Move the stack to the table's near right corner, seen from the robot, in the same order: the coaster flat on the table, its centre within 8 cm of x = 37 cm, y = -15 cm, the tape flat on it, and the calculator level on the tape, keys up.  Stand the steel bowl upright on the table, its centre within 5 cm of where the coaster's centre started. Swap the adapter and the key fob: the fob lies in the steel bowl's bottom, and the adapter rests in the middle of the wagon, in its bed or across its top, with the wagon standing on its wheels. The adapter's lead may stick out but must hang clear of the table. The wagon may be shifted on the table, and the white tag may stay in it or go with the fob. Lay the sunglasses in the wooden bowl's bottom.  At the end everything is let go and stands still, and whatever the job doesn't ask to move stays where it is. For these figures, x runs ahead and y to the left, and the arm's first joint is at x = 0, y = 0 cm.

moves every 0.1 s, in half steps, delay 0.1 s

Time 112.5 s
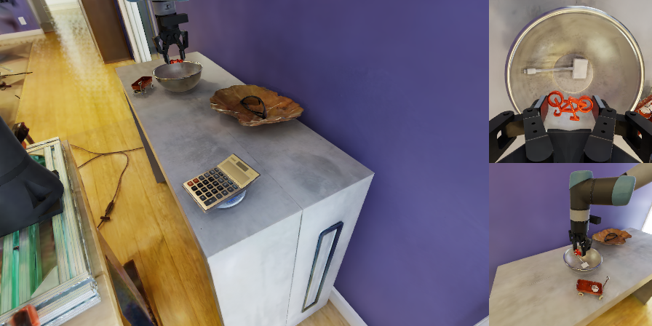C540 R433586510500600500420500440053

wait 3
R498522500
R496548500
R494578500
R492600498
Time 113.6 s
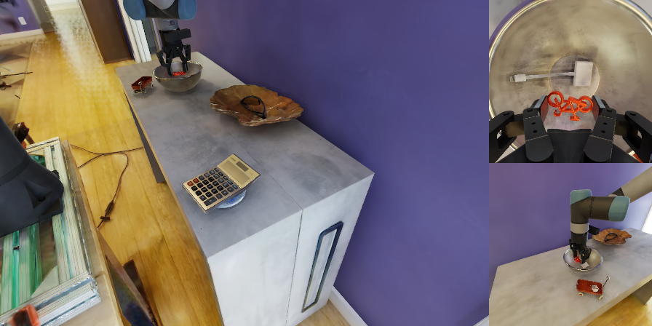C540 R433600511500600500420500440053

R492550498
R492534498
R492522498
R492512498
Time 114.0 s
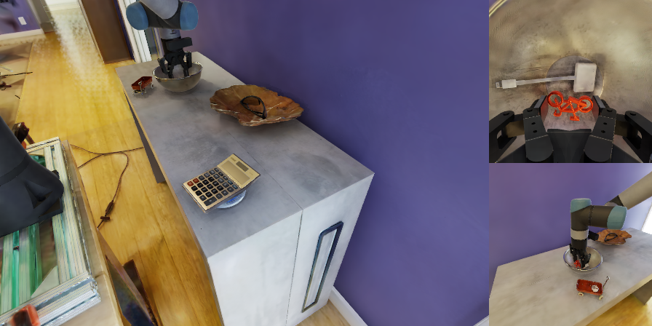C540 R433605510500600500420500440053

R492508498
R494502500
hold
hold
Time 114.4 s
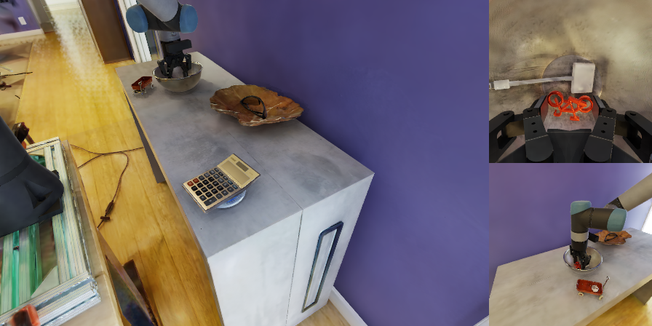C540 R432607510500600500420500440053

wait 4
R502496502
R502496502
R502496502
R502496502
R502498502
hold
hold
R502498500502498500514
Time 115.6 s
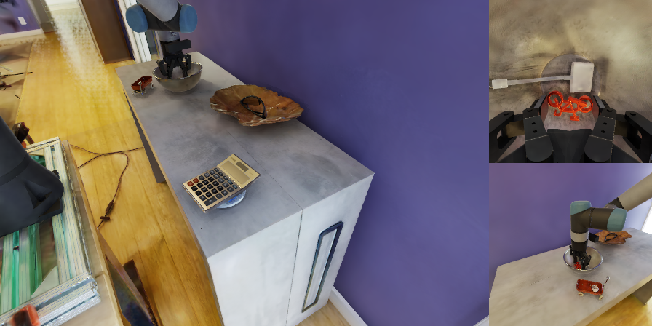C540 R432607510500600500420500440053

R502498500500498500508
R502498500500498500508
R502500498500500500508
R500500498500500500505
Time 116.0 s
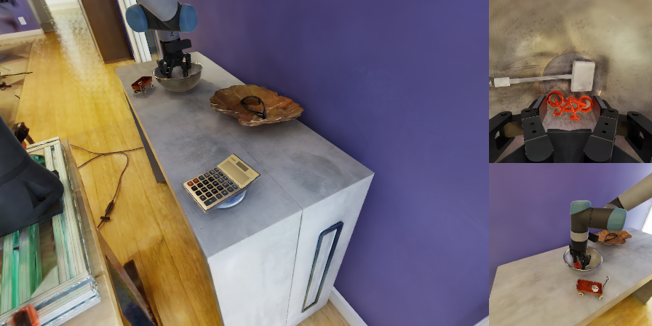C540 R432606510500600500421500439063

hold
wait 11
R502478500
R504456500
R504446498498478498500
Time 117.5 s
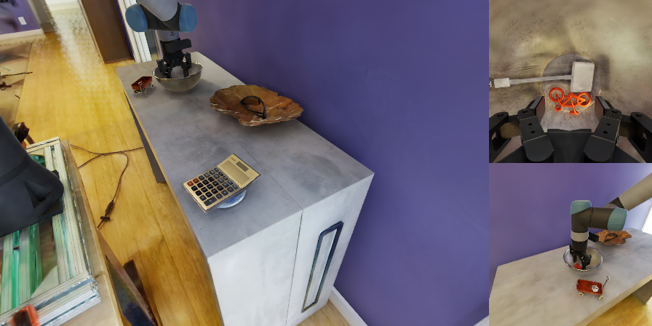C540 R432605510500600500421500439061

R506442498498458496500
R508448498496432494500
R508456498494414492500
R510464496494402490460
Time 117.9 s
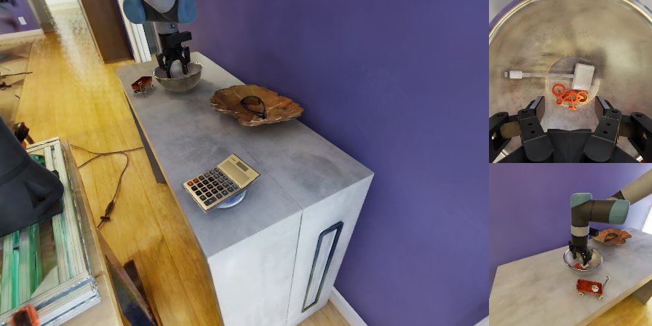C540 R433599510501600499434500425061

R512470496494396490460
R514476494496392488460
R514482492498390488490
R516488490500390486469
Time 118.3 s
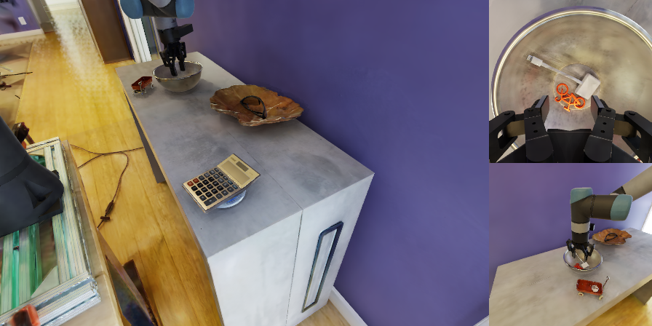C540 R435596509506600499471501404037

R516492488500390486483
R518496488500390486500
R520498487500390486500
R522498487502390486500
